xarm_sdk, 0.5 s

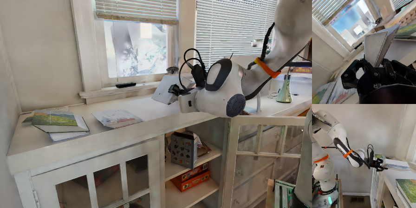R 512 -151 97, 85 -51 -9, -45 -64 -63, 51. Camera 127 547 277, 55 -79 -27, -82 -57 -3
arm.set_servo_cartesian([512.3, -150.8, 96.6, -97.7, -50.7, -115.0])
arm.set_gripper_position(500)

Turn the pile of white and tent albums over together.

arm.set_servo_cartesian([532.8, -158.1, 135.3, -254.9, -61.5, 46.9])
arm.set_gripper_position(136)
